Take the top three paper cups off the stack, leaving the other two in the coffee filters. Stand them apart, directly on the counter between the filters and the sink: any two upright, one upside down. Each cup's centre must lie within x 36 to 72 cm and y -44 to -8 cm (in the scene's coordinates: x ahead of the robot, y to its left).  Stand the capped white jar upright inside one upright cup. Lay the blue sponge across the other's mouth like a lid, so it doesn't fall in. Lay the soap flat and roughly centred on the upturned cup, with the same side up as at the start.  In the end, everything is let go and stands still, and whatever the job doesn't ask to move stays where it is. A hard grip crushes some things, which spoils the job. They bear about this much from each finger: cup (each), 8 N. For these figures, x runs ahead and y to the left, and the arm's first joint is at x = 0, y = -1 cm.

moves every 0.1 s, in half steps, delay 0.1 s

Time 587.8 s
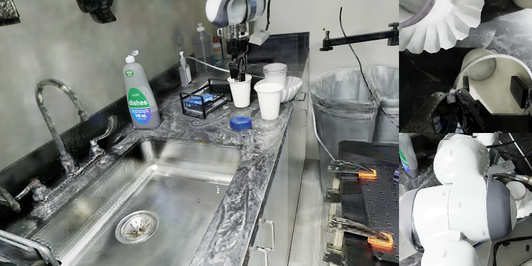C528 R526587494501600499459500409054e571472394

R500508500
hold
R499496501
R499496501
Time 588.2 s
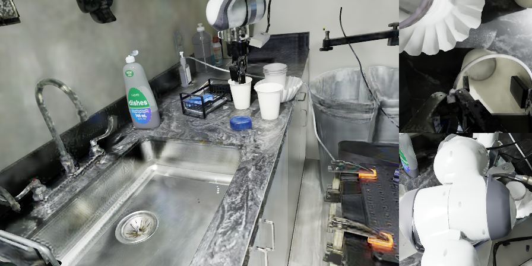C528 R526589494501600500459500409054e570473395

R499496501
R499496501
hold
hold
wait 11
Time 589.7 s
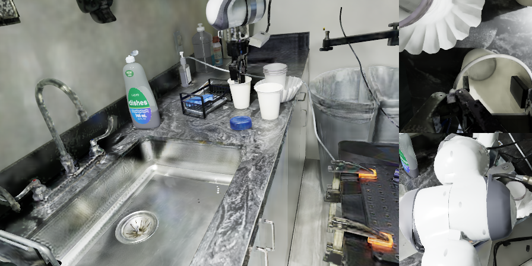C528 R526589494500600500459500409054e571473395

R501500499500500500487
R501500499500500500487
R501500499500500500489
hold
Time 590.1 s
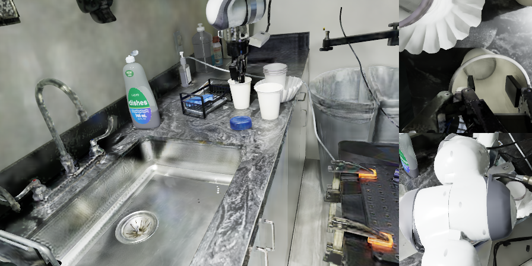C528 R526589494500600500459500409042e571473395

hold
R500500500
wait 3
R500452500
R499406499
R478402479
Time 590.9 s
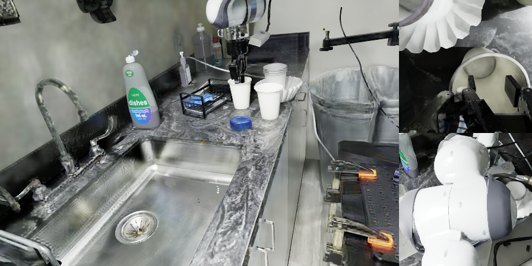C528 R525587494500600500459500409042e571472394

R461418460
R447448445
R436484434500500494539
R434506430498500493539
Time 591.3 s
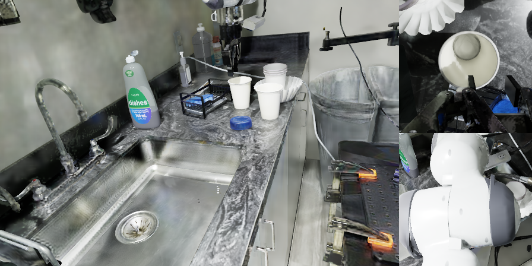C528 R518574490497600500458499409043e573467390

R437514430498500493537
R460512449501498493528
R469532460501498493519
R474552467503500494510
